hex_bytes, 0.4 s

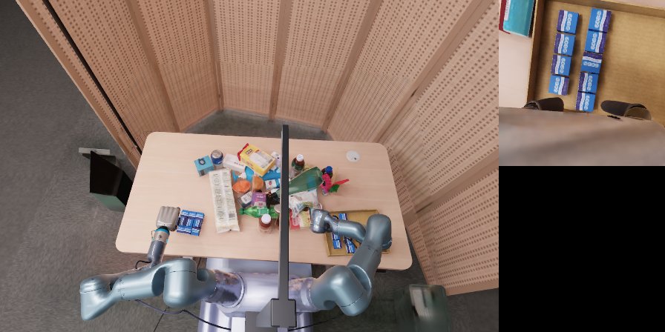R 475 1187 339, -10 97 24, 98 5 21, 43, tips -28 92 114, -46 131 134, -46 75 91, -54 66 72, -70 68 55. L -323 1186 409, 14 98 11, 8 -12 99, 33, tips -5 94 117, 12 125 139, 18 75 88, 38 80 89, 57 85 83. Camera 1308, 0 86 51, 100 -1 0

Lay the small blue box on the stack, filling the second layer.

69E849A1F7105F99B380B800800800800800800800800800800800800800800800886774A0972F93F902E0A7FE8087F4800800800800800800800800800800800800
